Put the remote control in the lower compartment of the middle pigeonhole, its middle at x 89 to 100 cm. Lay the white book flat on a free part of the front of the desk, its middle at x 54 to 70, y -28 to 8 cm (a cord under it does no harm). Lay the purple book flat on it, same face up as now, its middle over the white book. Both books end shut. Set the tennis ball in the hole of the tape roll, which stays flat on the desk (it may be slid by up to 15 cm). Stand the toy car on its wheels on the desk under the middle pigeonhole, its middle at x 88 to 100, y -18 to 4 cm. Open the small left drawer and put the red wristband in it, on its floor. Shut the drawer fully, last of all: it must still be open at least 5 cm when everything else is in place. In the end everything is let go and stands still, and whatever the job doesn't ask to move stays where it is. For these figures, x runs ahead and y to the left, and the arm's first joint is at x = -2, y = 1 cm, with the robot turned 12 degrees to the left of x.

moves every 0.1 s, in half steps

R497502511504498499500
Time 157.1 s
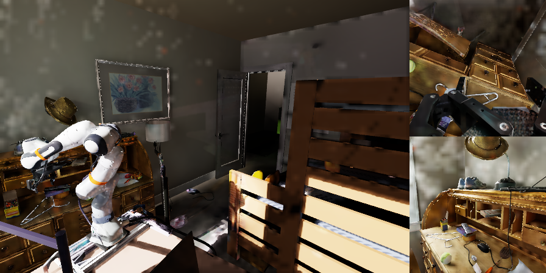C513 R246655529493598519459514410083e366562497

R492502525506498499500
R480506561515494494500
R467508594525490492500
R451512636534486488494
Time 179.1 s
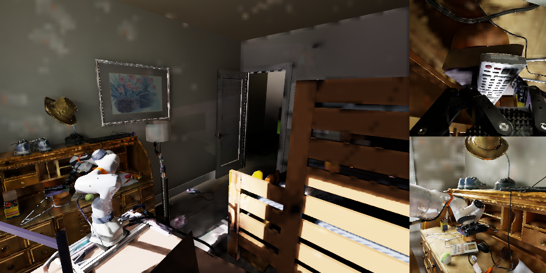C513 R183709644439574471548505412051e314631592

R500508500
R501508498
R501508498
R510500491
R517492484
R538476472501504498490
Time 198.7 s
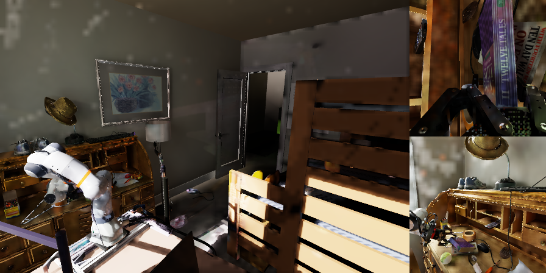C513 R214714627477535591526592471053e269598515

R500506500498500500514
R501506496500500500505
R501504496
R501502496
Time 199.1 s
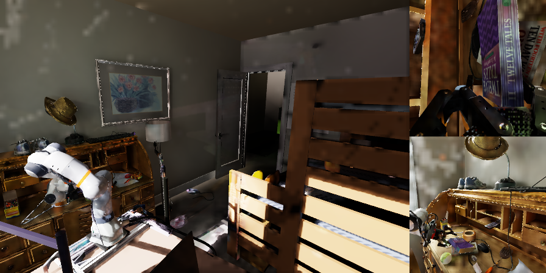C513 R214715627477535591526592470063e269599516

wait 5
R502500500496500501500
R503500497494502501500
R505500497484502504500
R507502494476504504500
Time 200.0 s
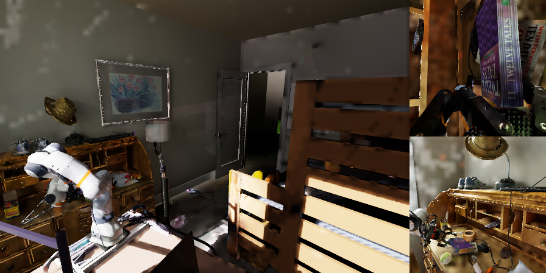C513 R214715627477537590525592469063e269598516

R509502494463506507500
R507498494455508509500
R507492494453508511500
R505490495457506510500
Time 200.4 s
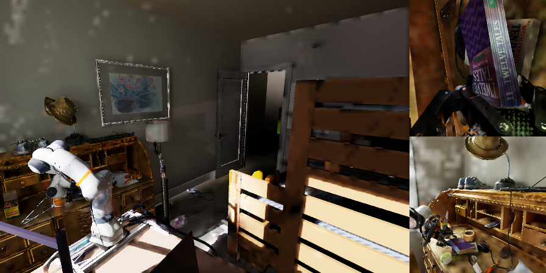C513 R215717626479552583519585452063e271595521

R502490493467502508500
R498492490474500504500
R495494489484498502500
R493494489490498500500
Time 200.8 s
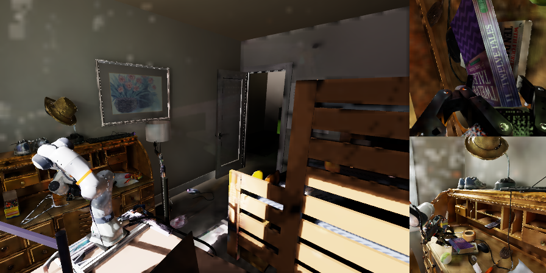C513 R216717626479559578515581443063e274592526

R491494490492496500500
R492494492494496499500
R495492495494498499500
R498492500
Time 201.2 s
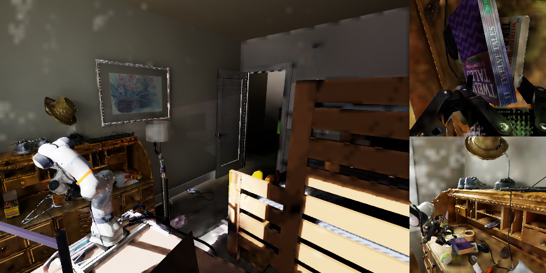C513 R215716625478561576516579441063e274591527

R500494502
hold
hold
R501504498
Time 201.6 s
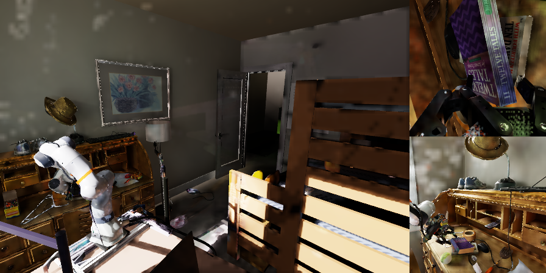C513 R215715625478562575516578440063e275590528

R501506498
R502504500
R504504499
R504504501
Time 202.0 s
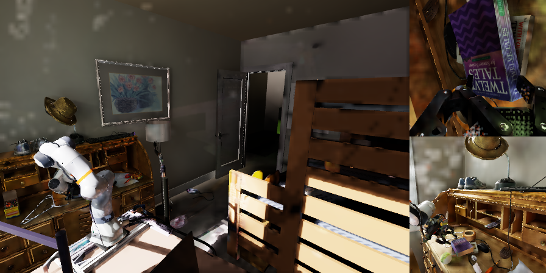C513 R215715625478562575516578440063e275590527

R504504501
R504504501
R505504495500500498500
R508504490497500497500
R510502475488500495500
R513500460482500494500
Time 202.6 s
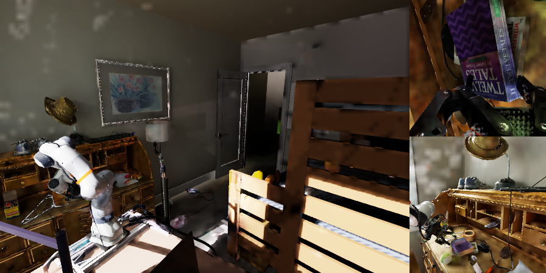C513 R216717624479564574517577438063e276590527

R512472464480498495500
R514442472483498496500
R527414500495506503500
R540402519504514509500
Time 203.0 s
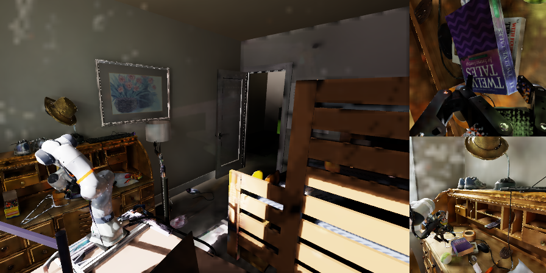C513 R216711623481569570517572433063e279586528

R573412548519530518500
R602428574528546524500
R623444589539556532500
R629452600542562537500
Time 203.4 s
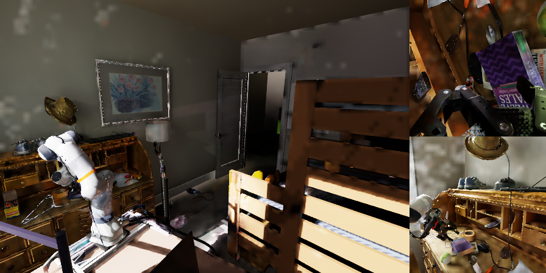C513 R231701636492557582495582443063e283580528

R624456602539562540500
R618460603533562541500
R612468604519562543500
R610478603507564544500
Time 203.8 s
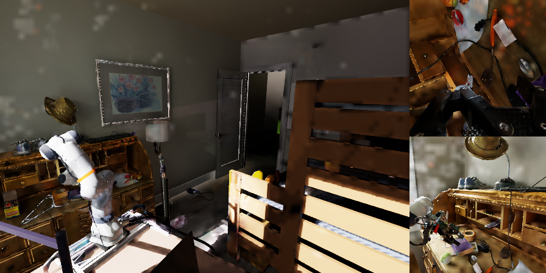C513 R250696650512545588464585461063e284580531

R598486600493564547500
R586488598481562550500
R572494594472556552500
R567496589463554552500
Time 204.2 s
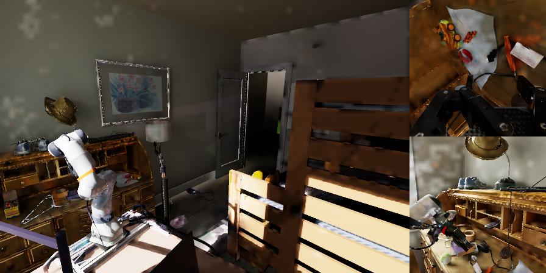C513 R267696664529558576434569472063e289580542

R564492587461552553500
R564490583460552555500
R564490583464548554500
R566490585465546552500
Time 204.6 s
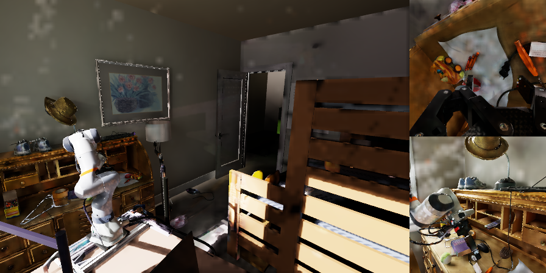C513 R280697677528580552411542483063e302579557

R574496591475536547500
R579502596482528544500
R589510604495516538500
R594518615505506536500
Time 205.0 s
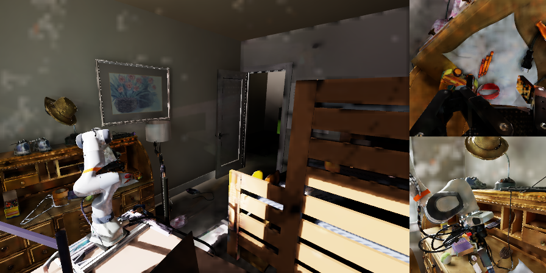C513 R295695691515590541402519494063e315580568

R599526628518496533500
R605534637526488529500
R595534629529486526500
R585532619528486522500
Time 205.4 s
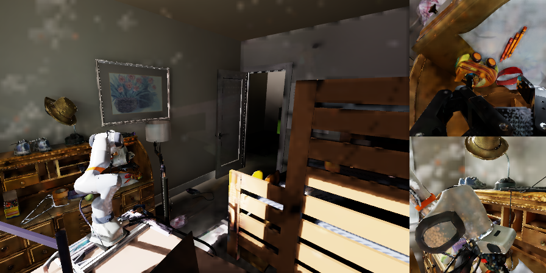C513 R314698708500586551401506491063e329586578

R554526594521490518500
R528518573516492515500
R500512549511494510500
R483508533508496506500
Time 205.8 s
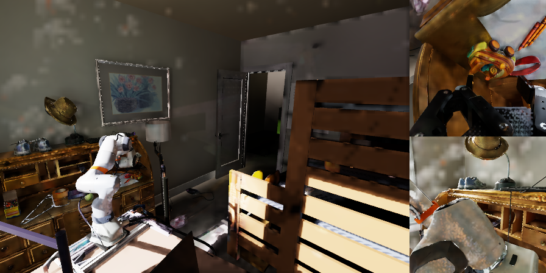C513 R322700716494582557401501488063e340593583

R479508522505498503500
R477508516
R481508515
R485508514
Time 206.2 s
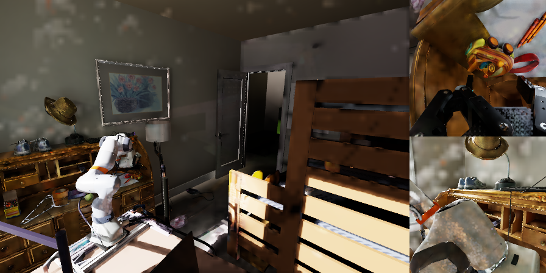C513 R321700717493581558401500487063e341593584

R486510512
R490508509
R495506505
hold
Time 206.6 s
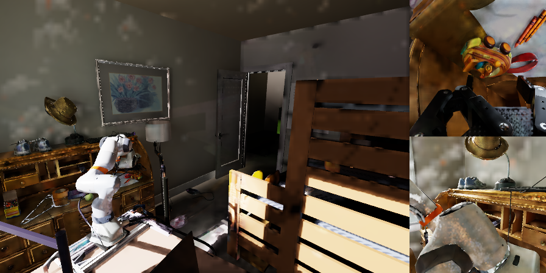C513 R319701719492580559401500487063e340595585

R504498501
R506496499
R505498497
R505498497
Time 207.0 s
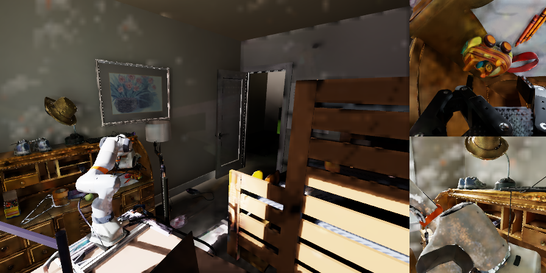C513 R319701719492580559401500487063e340596585

R503498495
R501498496
R499498496
R499498496
R501498496
R501498496
R501498496
R501498498500494500500
R503500497500490500500
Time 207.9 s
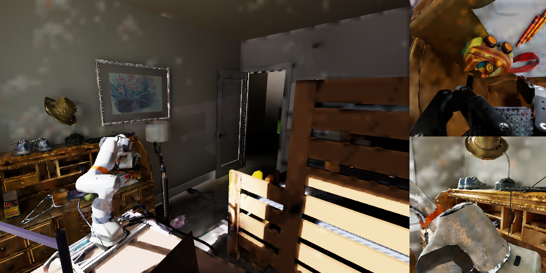C513 R320701719492580559401500486063e341596585

R506502501504474499500
R511506503508460498500
R518514508512442497500
R526520512515430494500
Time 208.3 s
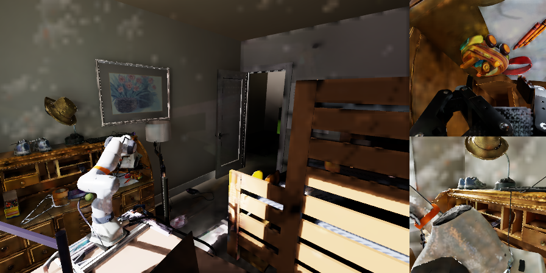C513 R320702719482579558406503467063e351598586

R527520518519422495508
R527516528522418497508
R526508539524416498510
R528504547525416500500
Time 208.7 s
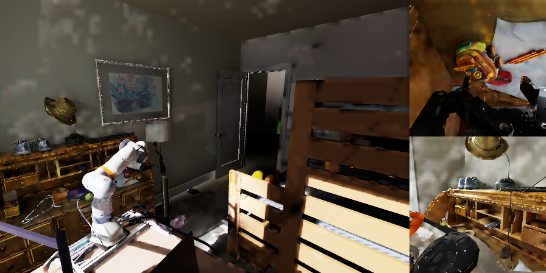C513 R323706717465578552424508436071e371608585

R529504551527420502508
R529506553527422502500
R523520560523442503500
R519532568519460504500
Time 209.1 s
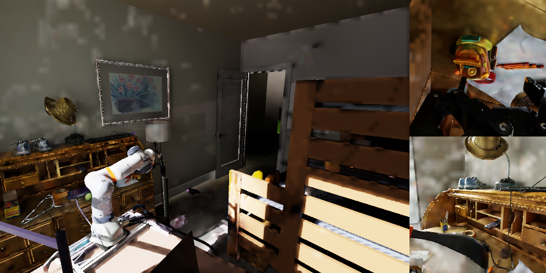C513 R325708720445574539458516411079e380626585

R508542568513480503500
R498548566511490502500
R490544562506496501500
R491540556
